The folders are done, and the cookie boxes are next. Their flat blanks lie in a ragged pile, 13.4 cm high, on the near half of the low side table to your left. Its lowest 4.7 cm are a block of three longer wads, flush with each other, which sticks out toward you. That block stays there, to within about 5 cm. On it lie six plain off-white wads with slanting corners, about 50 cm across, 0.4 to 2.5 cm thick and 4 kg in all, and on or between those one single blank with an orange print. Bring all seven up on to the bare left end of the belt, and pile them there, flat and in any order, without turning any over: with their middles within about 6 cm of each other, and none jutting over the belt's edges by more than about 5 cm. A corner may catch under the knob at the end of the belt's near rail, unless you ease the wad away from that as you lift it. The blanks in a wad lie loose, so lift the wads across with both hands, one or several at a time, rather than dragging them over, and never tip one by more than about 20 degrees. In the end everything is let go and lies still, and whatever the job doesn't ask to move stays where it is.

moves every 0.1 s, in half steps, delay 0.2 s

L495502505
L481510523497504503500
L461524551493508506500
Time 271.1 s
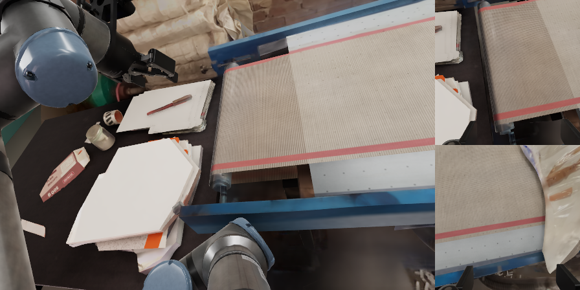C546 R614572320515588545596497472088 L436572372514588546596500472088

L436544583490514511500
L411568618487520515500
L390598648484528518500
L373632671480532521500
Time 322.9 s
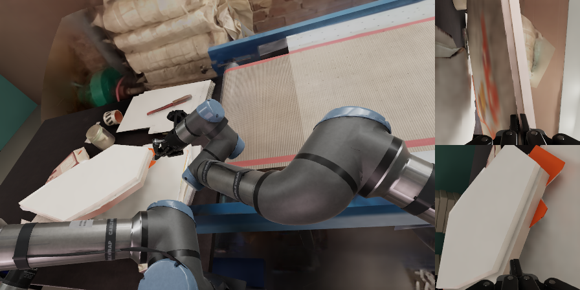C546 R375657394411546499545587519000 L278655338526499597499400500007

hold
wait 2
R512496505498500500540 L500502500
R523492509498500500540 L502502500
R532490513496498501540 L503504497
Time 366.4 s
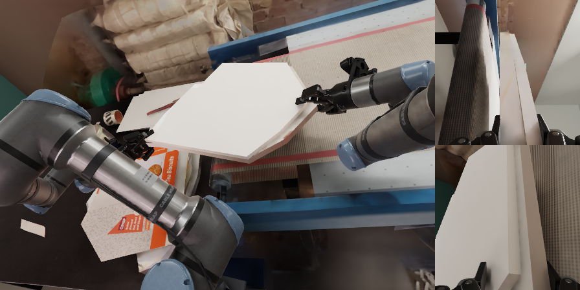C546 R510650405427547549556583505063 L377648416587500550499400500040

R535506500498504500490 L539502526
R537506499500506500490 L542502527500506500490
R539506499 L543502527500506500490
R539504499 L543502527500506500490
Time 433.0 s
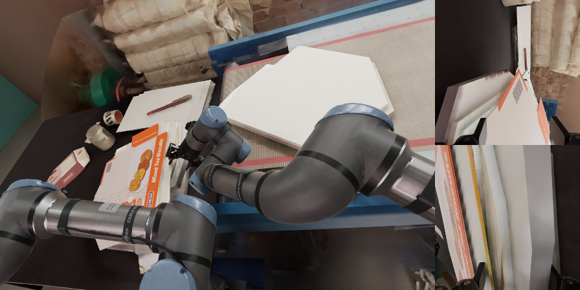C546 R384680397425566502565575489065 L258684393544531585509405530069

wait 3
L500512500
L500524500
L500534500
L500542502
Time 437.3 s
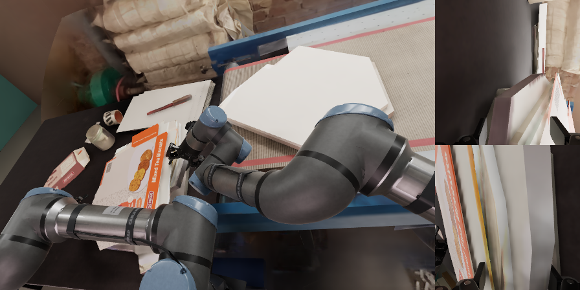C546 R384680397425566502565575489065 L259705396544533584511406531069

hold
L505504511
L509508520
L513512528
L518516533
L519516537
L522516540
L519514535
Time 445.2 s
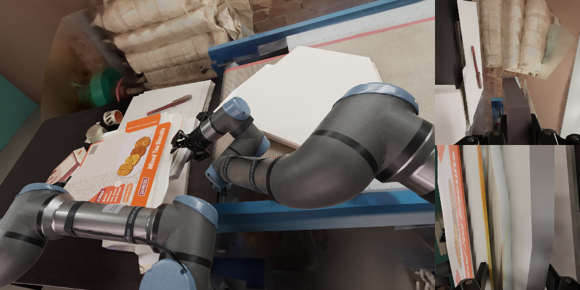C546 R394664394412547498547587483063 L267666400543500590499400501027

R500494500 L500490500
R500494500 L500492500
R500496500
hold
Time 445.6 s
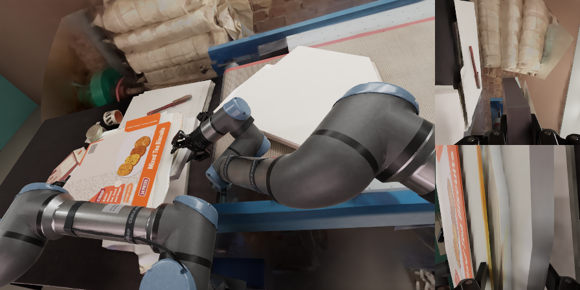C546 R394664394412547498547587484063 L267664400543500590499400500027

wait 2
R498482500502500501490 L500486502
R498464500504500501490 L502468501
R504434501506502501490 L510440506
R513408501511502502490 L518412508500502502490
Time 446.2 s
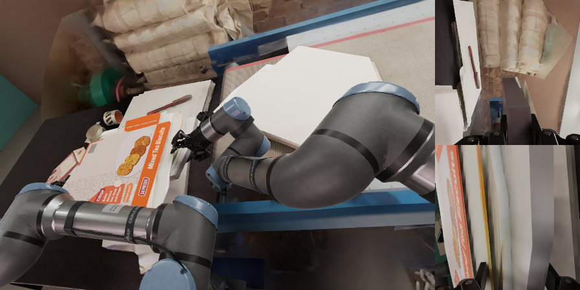C546 R394663394412547499547587484063 L268663400543500590499400500027

R521418501508502500490 L528422514
R529434501508502500490 L535438518500506502490
R533452502506504501490 L542456521500506500490
R537466501 L544470522500508500490
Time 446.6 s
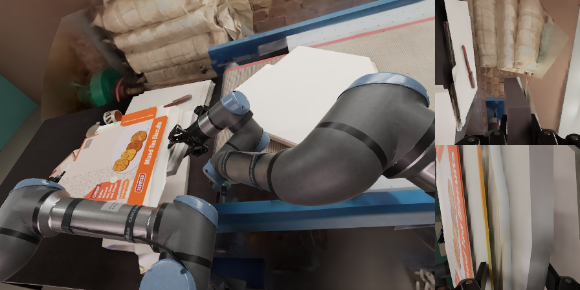C546 R396655395412547501546588486063 L269655400544500590499400500027

R537474501 L546478522500508500490
R539476501504504501490 L548482521500508500490
R540478503 L548484521500508500490
R529482501 L539488517500506500490
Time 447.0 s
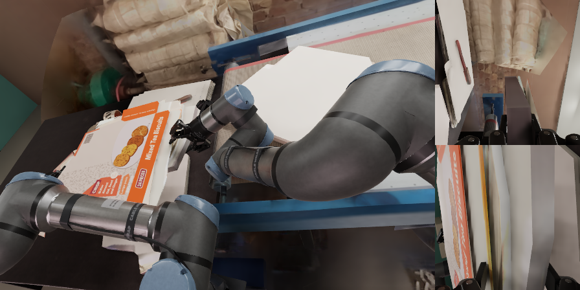C546 R400651395412547503546588487062 L273651403546500589499400500027

R530484503 L539490517500506500490
R532488503502502500490 L540494519500506500490
R535490502 L544496520500508500490
R537490501500504500490 L548496521500508500490
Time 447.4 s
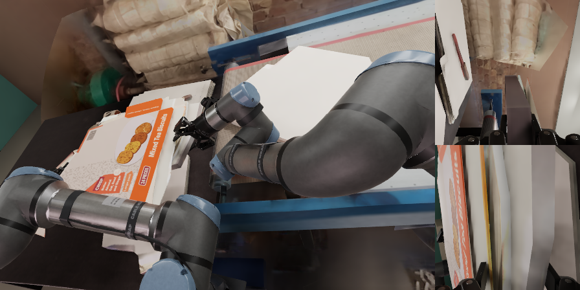C546 R404649395412547505546588487062 L278649405548499588499400500027

R539492501 L549496523500508500490
R542492502 L551496523500508500490
R542492502500504500490 L551498523498508500490
R533494502 L542498519498508500490
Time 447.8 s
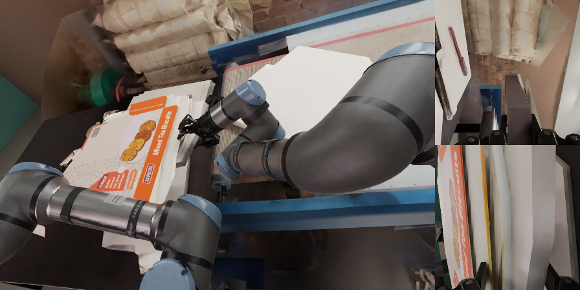C546 R409649396412547506546588487062 L283649407550499586499400500027

R533494500 L542498519500508500490
R533494502500504500490 L542500519500508500490
R535496502 L546500520500508500490
R538496503 L548500521500508500490
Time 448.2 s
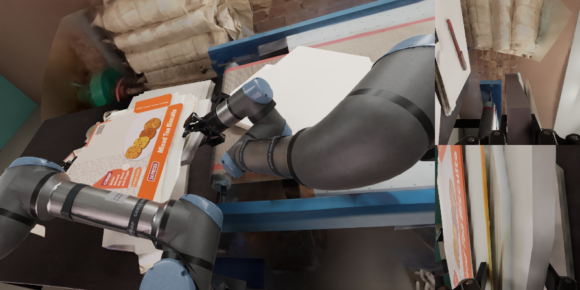C546 R414648396412547507546588486062 L288649409553500585499400500027

R540496503500504502490 L551500523500508502490
R542496502 L551500523500508502490
R542496502502504501490 L551500523500508500490
R535494502 L544500518500508500490
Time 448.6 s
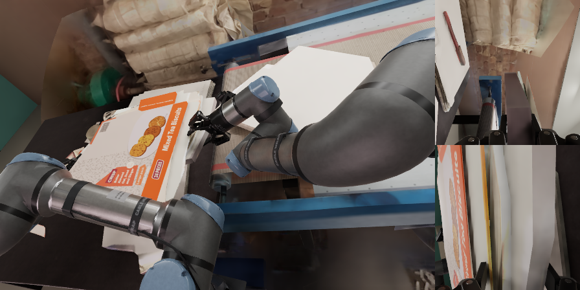C546 R419648396412547508545588485062 L293649412555500583499400500027

R535494502 L544500518500508500490
R535494502500504500490 L544500518500508500490
R538494503 L546500520500508500490
R538494503 L548500521500508500490
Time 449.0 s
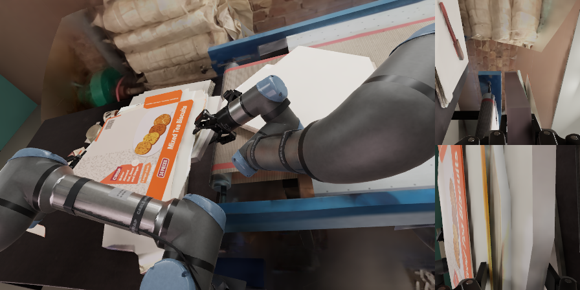C546 R423649397412547510545588485062 L298649414558500582499400500027

R540496503500504500490 L550500521500508500490
R540496503 L550500521500508500490
R542496502 L551500523500508500490
R536496504500504500490 L545500518500506500490
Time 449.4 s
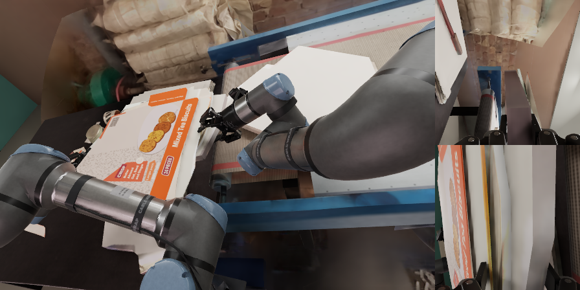C546 R428648397412547511545588484062 L303649416560500580499400500027

R536496504 L545500518500506500490
R535496502 L545500518500506500490
R538496503500504500490 L546500520500508500490
R540496503 L548500521500508500490
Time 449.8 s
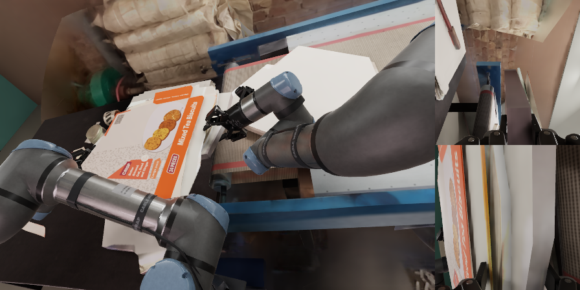C546 R433648398412547512545588483062 L308649418562500578499400500027

R540496503502504500490 L550500521500508500490
R540496503 L550500521500508500490
R540498503502504500490 L550500521500508502490
R533498502 L544500518500506502490
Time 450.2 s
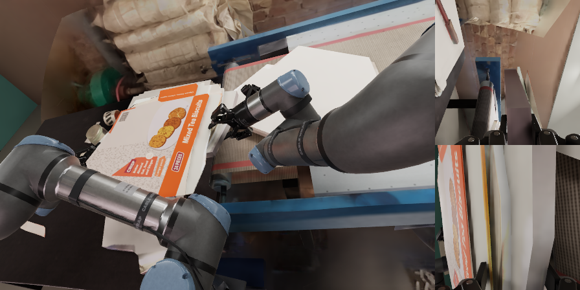C546 R438648398413547514544588482062 L313649421564500577499400500027

R533498502 L544500518500508502490
R533496502500504500490 L544500518500508500490
R536496504 L546500520500508500490
R538496503 L548500519500508500490
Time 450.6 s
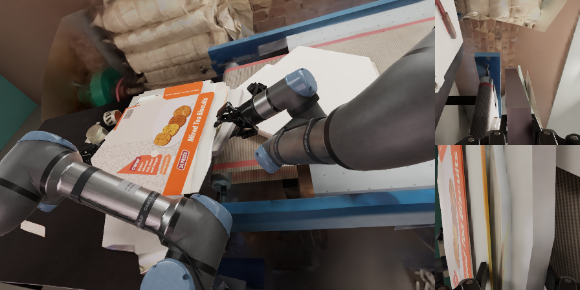C546 R442648398413547515544588482062 L318649423566500575500400500027

R540496503500504502490 L550500519500508500490
R540498503 L550500521500508500490
R540498503 L550500521500508500490
R538496503500504500490 L548500519500508500490
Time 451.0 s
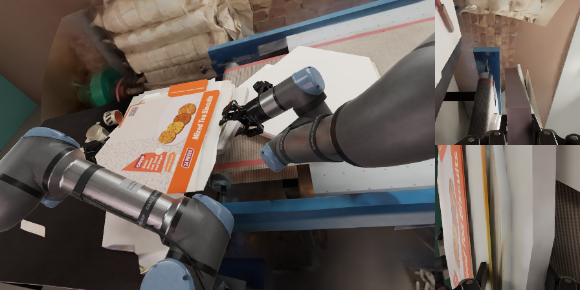C546 R447648399413547516544588481062 L323649425569500573500400500027

R538496503 L548500519500508500490
R538496503 L548500519500508500490
R540496503500504500490 L550500519500508500490
R540496503 L550500519500508500490
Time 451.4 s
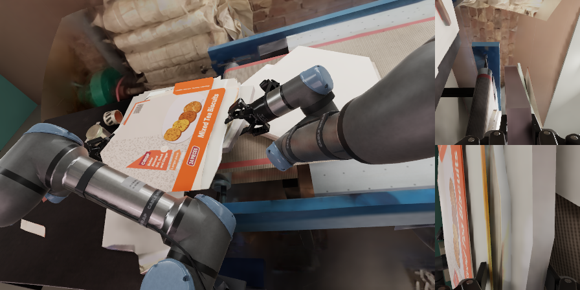C546 R452648399413547518544588481062 L329649428571500571499400500027

R540498503500504500490 L550500519500508500490
R540498505 L550500519500508500490
R540498505500504500490 L550500521500508500490
R532498503 L541500515
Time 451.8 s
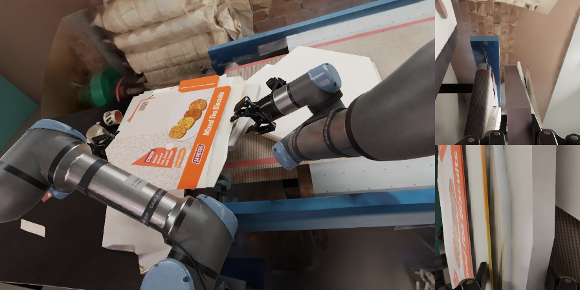C546 R456648399414547519543588480062 L334649430573500568499400500027

R532498503 L541500517
R532498503500504500490 L541500517500506500490
R536498504 L545500518500506500490
R538498503502504500490 L548500519500508500490
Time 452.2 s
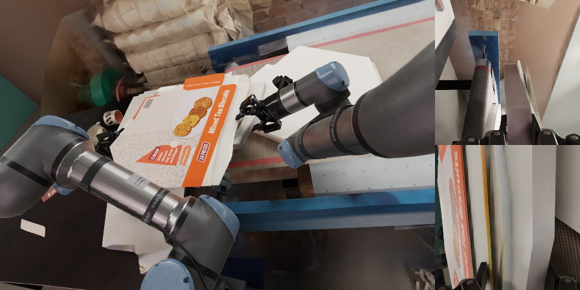C546 R461648400414547520543588479062 L339649432575499567499400500027

R540498505 L550500519500508500490
R540498505502504500490 L550500519500508500490
R540498505 L550500519500508502490
R538498503500504500490 L548500519500508502490
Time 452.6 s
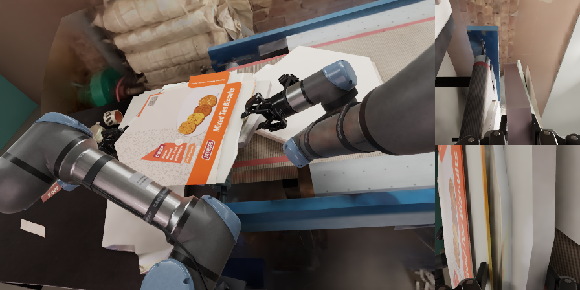C546 R465648400414547522543588479062 L344649434576499564499400500027

R538496503 L548500519500508502490
R538496503500504502490 L548500519500506500490
R540496503 L550500519500506500490
R540496503500504502490 L550500519500506500490
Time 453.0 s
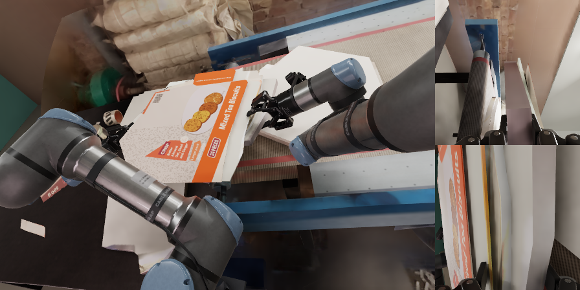C546 R470648401415547523543588478062 L349649436578500562500400500027

R540496503 L550500519500508500490
R540498503500504500490 L550500519500508500490
R540498505 L550500519500508500490
R534498504 L545500516500506500490
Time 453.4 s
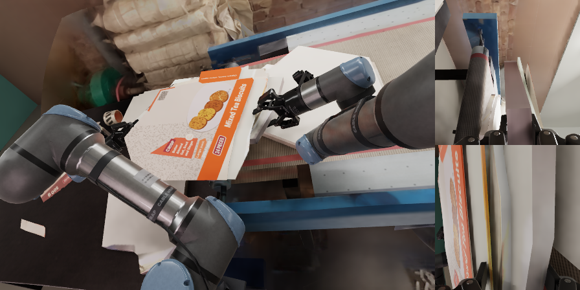C546 R475648401415546524542588478062 L355649439580500560500400500027

R534498504500504500490 L545500516500506500490
R534498504 L545500516500506500490
R536498504 L547500517500508500490
R538498503500504500490 L550500519500508500490
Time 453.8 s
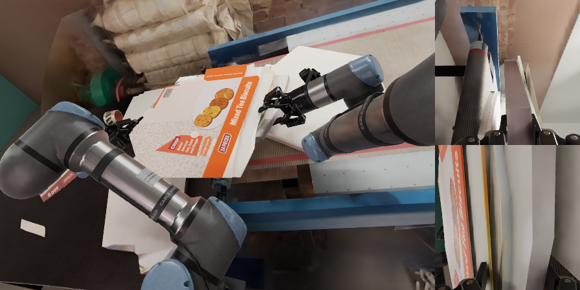C546 R480648402415547526541588477062 L360649441582500558500400500027

R540498503 L550500519500508500490
R540498503 L550500519500508500490
R540498503500504500490 L550500519500508500490
R533498502 L545500518500508500490
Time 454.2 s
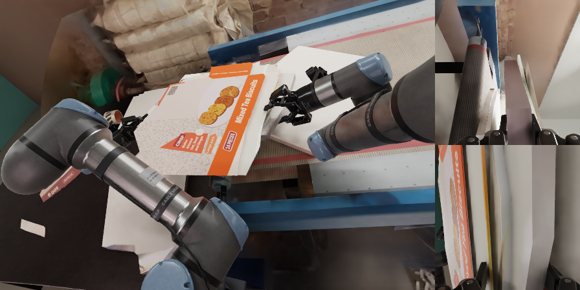C546 R484648402416547527541588476062 L365648443583500556500400500027

R533498502 L545500518500506500490
R534498504500504500490 L545502518498506500490
R536498504 L547502517498508500490
R538498503 L547502517498508500490
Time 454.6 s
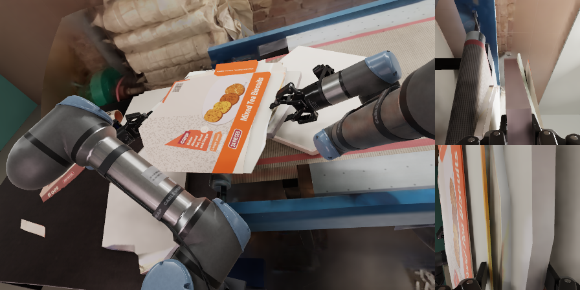C546 R489648402416546528541588476062 L370648445585500553500400500027

R538498503500504500490 L549500517500508500490
R538498503 L550500519500508500490
R538498503500504500490 L550500519500508500490
R534498504 L543500516500506500490
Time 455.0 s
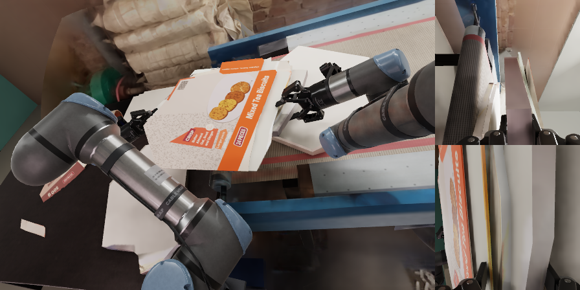C546 R493648403416547529540588475062 L375648447586500551500400500027

R534500504 L543502516500506500490
R534500504500504500490 L545504516500506500490
R536500504 L547504517500506500490
R536500504 L548504519500508500490
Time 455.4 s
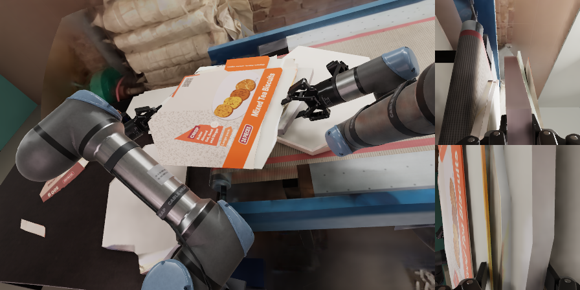C546 R498648403417547530540588474062 L381648449588500548500400500027

R538498503500504500490 L550504519500508500490
R538498503 L550502519500508500490
R538498503500504500490 L550502519500508500490
R536498504 L547502517500508500490
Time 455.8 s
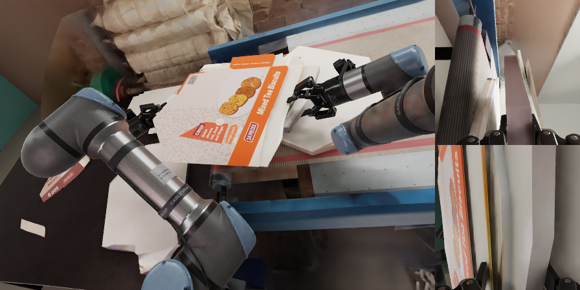C546 R502648404417547532539588474062 L386648452589500546500400500027

R536498504500504500490 L547504517500508500490
R536500504 L547504517500508500490
R538500503 L549504517500508500490
R538500503500504500490 L549504517500508500490
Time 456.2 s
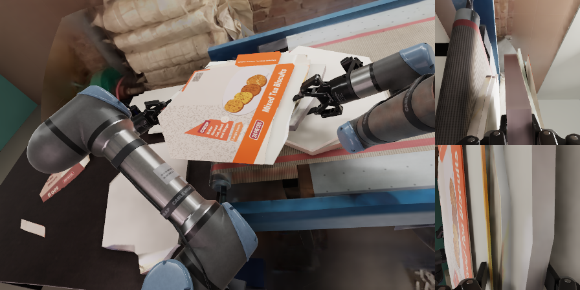C546 R507648404418546533539588473062 L391648454590500543500400500027

R538498503 L549504517500506500490
R538498503500504500490 L550502519500506500490
R538498503 L550502519500506500490
R534498504 L545502516500506500490
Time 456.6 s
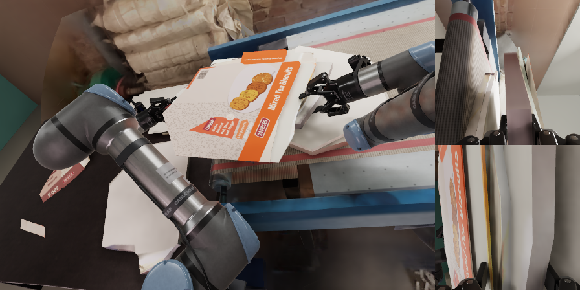C546 R511648405418546534539588473062 L397648456591500541500400500027

R534498504500504500490 L545504516500506500490
R534498504 L545504516498508499490
R536500504 L547504517498508499490
R536498504500504500490 L549504517498508499490
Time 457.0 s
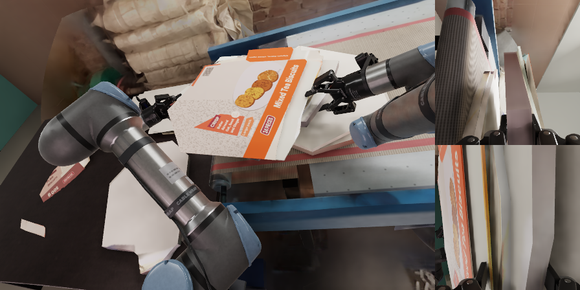C546 R516648405419546535538588472062 L402648458592500538500400500027

R538498503 L549504517500508500490
R538498503500504500490 L549504517500508500490
R538498503 L549504517500508500490
R534498504 L545504516500506500490
